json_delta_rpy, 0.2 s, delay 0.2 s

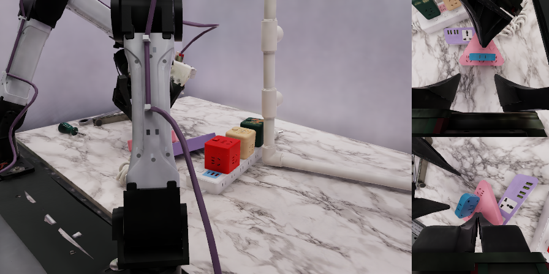R 325 118 82, 50 42 -76, 35 -90 -27, 0. L 349 204 86, -11 -82 -56, -99 15 -3, 87. Camera -208 -612 369, 65 68 -34, 73 -69 0

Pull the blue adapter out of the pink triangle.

{"right": {"position": {"x": -0.3, "y": -0.6, "z": 0.1}, "rotation": {"roll": -0.3, "pitch": -0.3, "yaw": -0.2}}, "left": {"position": {"x": 0.6, "y": 0.2, "z": -0.4}}}
